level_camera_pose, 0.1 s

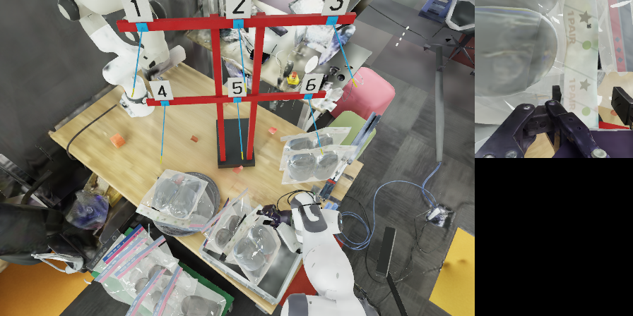R 116 1232 426, -74 62 25, -49 -76 44, 57. Camera 1439, 1 86 50, 100 -1 0
R529808356426562525451424544057

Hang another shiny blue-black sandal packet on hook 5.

R523814360426562526452424544056
